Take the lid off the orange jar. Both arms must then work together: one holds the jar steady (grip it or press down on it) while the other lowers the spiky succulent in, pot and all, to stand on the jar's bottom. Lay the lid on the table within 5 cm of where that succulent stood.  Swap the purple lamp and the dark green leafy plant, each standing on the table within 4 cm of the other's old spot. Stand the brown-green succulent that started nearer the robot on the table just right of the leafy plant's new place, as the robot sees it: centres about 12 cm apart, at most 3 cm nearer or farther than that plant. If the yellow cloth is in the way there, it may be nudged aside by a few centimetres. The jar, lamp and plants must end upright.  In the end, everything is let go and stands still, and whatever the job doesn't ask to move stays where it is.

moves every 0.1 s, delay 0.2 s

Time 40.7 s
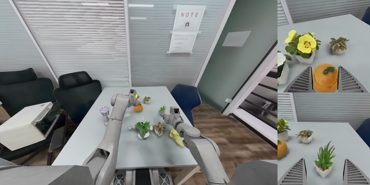C531 R558632383497542591600496506089e553599222 L494628408524561576595502468057e451596278 E500533

R499507527501500500493 L504516506499500500486
R499504521501500500492 L503512505500501500489
R499503516 L503509504
R499500509501500500486 L501505502500500500486
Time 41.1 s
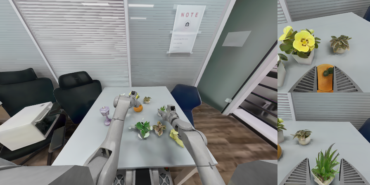C531 R558637394497542591600496505073e552601232 L495634412524561576595502468034e452596278 E500533

R499498504501500500486 L500503500500500500493
R499498501501500500486 L500501499500500500486
R500498501501500500486 L500501499500500500488
R500499500500500500486 L500502499500500500490
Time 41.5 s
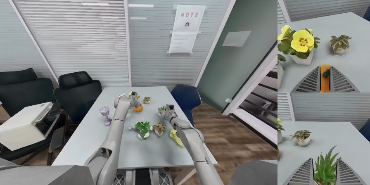C531 R558637397497542591600496505053e552602235 L496635413524560576595502468018e452596278 E500533

R500500499500500500486 L500502499499500500493
R500500500500500500486 L500502499499500500495
R500499500500500500486 L500502499499500500495
R500499500500500500493
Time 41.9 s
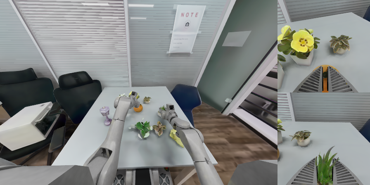C531 R558637397497542591600496505036e552602235 L496635413524560576595502468010e452596278 E500533

R500499500500500500493
R500490500500500500493 L500491499
R500480500 L500481499
R500469501 L500468501
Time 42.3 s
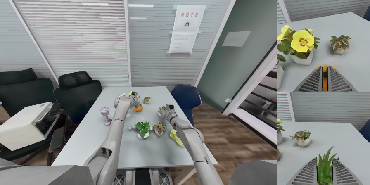C531 R557637397497542591600496505036e552602236 L495635413524561576595502468010e452596279 E500533

R500464501 L499461503
R500476502 L499473503
R501491502 L499488503
L499497502
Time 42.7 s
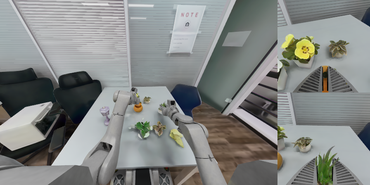C531 R557626396497542591600496505036e552602238 L496625412525562575595501468010e452594283 E500533

L499497502
L500497502
L500497501
L500498501
hold
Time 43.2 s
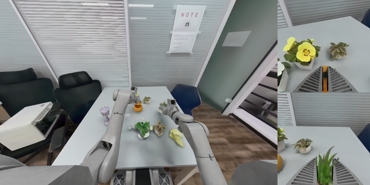C531 R557625397497541591600496505036e552602238 L495623413524561575595502468010e452593284 E500533

hold
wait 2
R500499505500498500490
R499499511500496500490
R499499518500493500490 L513503495500504500490
